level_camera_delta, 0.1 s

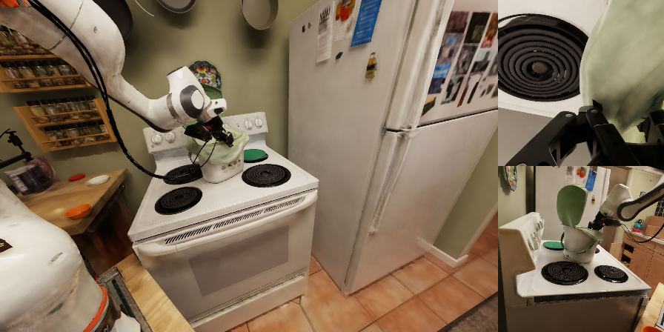R -113 223 710, 31 87 39, -72 -6 70, 34. Camera 394, -4 42 91, 100 9 0

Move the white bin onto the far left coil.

R500497501501500499466
